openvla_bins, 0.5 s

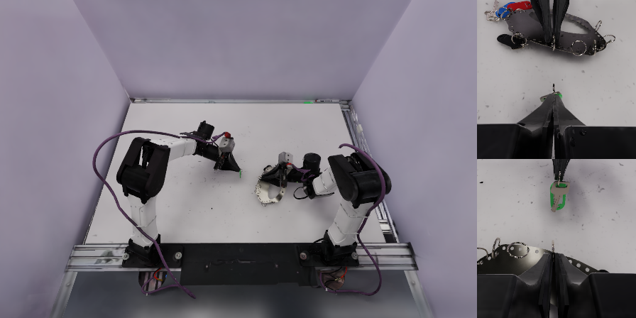R 105 74 893, -98 -6 19, 15 -83 53, 2. L -4 37 881, 92 37 11, -23 75 -62, 2. Camera 854, 0 -52 -86

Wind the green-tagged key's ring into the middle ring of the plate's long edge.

127 130 131 129 128 128 0 141 133 133 128 128 128 0
